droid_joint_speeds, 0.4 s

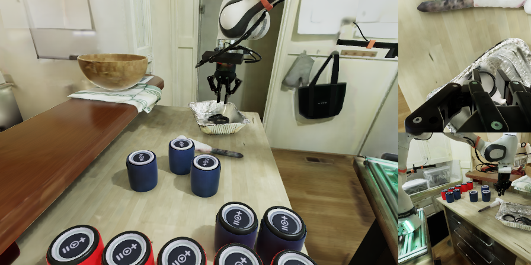R joints -9 28 -6 -97 10 123 67, 645 -145 174, -1 11 -99, 100 5 -1, 23. Camera 372 624 440, 38 -80 -45, -89 -45 4

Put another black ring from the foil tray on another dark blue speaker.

[-0.06, 0.30, -0.04, 0.40, 0.00, -0.08, 0.05, 0.74]
